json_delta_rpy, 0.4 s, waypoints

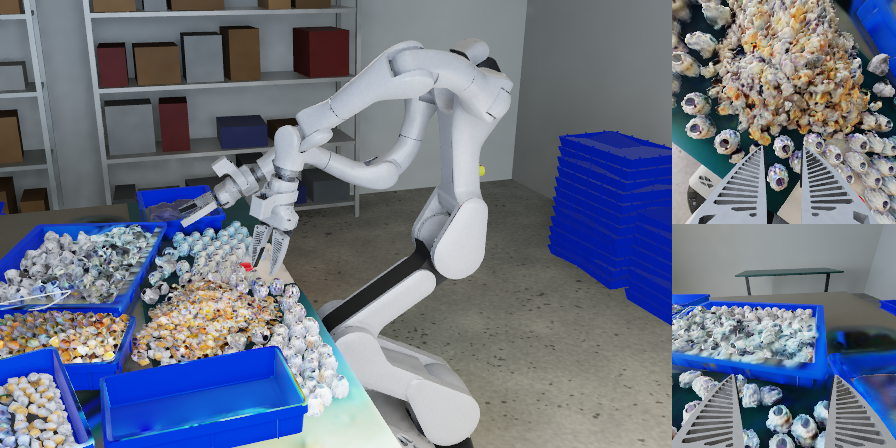R 514 -217 118, 89 2 -46, 1 -100 -3, 119. L 331 167 100, 24 -2 -97, 67 -72 18, 47. Base. Camera 551 1813 816, -23 -91 -34, -97 24 0

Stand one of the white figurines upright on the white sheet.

{"right": {"position": {"x": -0.1, "y": 0.0, "z": -0.1}, "rotation": {"roll": 0.0, "pitch": -0.1, "yaw": 0.0}}, "left": {"grip": 0.40}, "base": {"forward": 19.3, "left": -2.3, "turn_left": -0.4}}
